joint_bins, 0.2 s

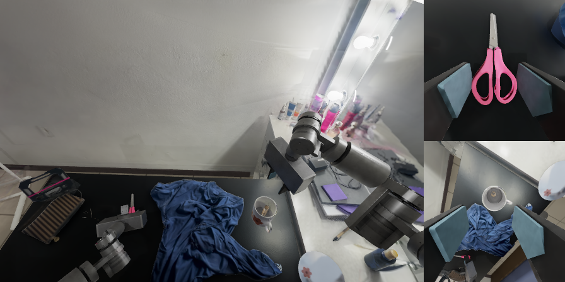R joints 152 -87 29 77 53 -105 -53, 448 -234 233, 5 1 -100, -91 -40 -5, 53. L joints -83 -94 124 -76 44 51 -66, 443 325 -7, 60 13 -79, 21 -98 0, 53. Torso joints 145. Base. Camera 78 -1 821, 69 -2 -72, -1 -100 1

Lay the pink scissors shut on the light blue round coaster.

128 128 128 128 128 128 128 167 130 130 133 94 115 155 148 38 128 128 128 128
